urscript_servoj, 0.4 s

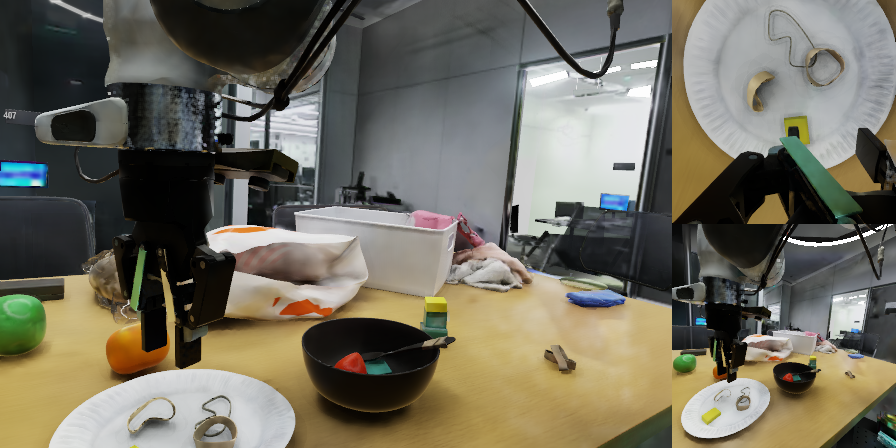R joints 26 -2 8 -127 -3 124 -59, 431 284 115, -1 -2 -100, -100 -8 1, 43. Camera 97 478 279, 62 -77 -13, -77 -63 6
servoj([0.4462, -0.0375, 0.1454, -2.2091, -0.0461, 2.1684, -1.0348])
rq_move(125)

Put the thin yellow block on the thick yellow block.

servoj([0.4611, 0.0645, 0.1635, -2.1586, -0.0490, 2.2333, -1.0956])
